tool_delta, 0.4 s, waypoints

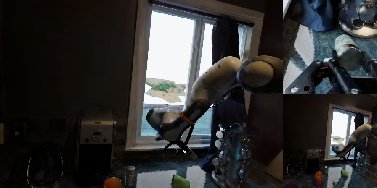R 304 393 805, 72 66 23, 30 2 -95, 45. Camera 563, 1 10 100, 100 -8 0

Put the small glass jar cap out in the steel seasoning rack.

R533558500504538498460
